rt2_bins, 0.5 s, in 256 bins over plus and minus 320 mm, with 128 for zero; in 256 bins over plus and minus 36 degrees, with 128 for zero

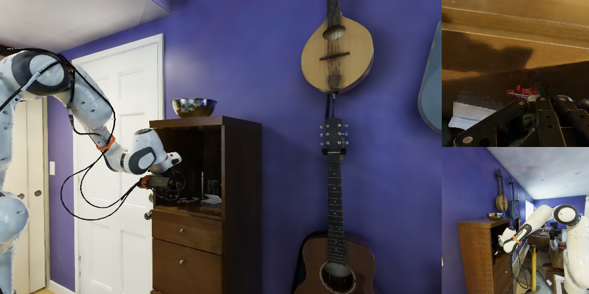R 631 25 258, 55 5 -83, -19 98 -7, 2. Camera -151 -720 494, 84 55 -1, 55 -84 0

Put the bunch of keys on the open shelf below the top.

0 127 128 125 128 128 128 254
